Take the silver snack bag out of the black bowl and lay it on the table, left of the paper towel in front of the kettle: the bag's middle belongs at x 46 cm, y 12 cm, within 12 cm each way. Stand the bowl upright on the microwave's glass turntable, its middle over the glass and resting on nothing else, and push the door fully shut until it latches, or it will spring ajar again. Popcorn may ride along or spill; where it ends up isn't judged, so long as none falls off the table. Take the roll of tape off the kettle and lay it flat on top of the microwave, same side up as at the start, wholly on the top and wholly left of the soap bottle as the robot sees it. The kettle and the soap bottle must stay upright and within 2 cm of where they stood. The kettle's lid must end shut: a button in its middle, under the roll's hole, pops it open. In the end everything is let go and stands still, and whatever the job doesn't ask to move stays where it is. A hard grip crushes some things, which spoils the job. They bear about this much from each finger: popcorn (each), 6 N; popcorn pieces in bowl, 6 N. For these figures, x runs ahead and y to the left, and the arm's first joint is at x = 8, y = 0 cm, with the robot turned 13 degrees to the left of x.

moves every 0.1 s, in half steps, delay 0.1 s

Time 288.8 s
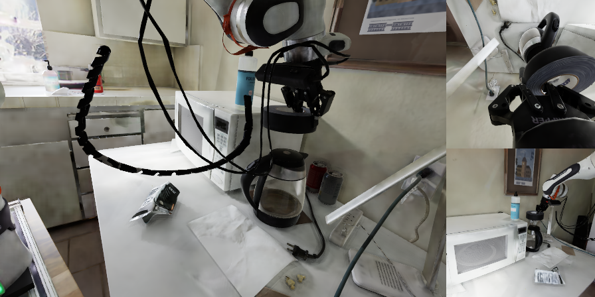C522 R560535395534591524443499582044e429447337

R399480514500496500490
R357472516
R323466520500494500490
R307462520500494500490
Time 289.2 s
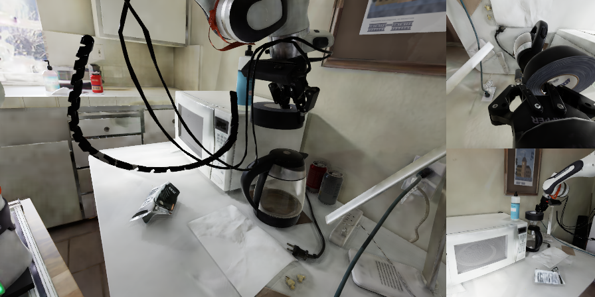C522 R545533399532591525441498581044e420444336

R303464532498494499490
R307468540498496499490
R321474562499496502490
R334480580499496502490
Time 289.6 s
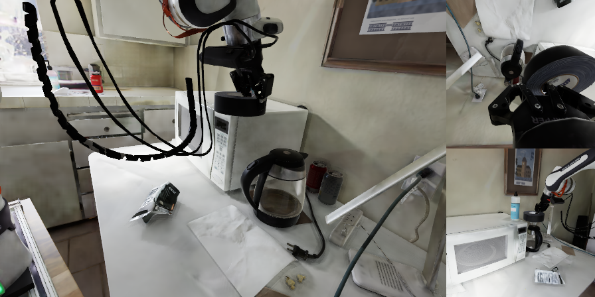C522 R518528408531592526438498578044e401440333

R355484599499496502490
R372488616499494502490
R391490628
R406492635499494502490
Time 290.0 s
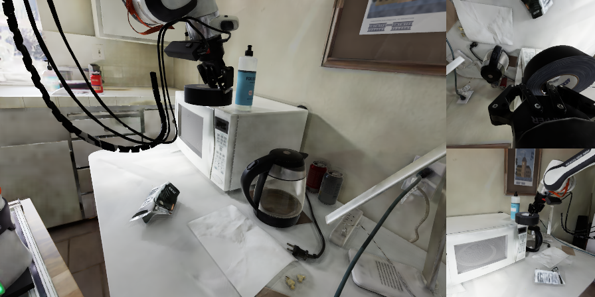C522 R495527426528592528435497576044e391439333

R422490643
R437488657497494500490
R468490672498494503490
R497494684498494503490
